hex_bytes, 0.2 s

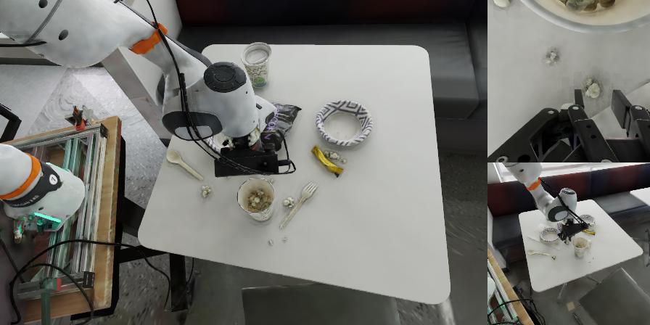R -97 693 349, -1 100 0, -100 -1 -1, 35. Camera 733, -15 88 46, 99 17 0

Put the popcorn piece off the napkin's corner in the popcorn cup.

80080080F8008038099C1
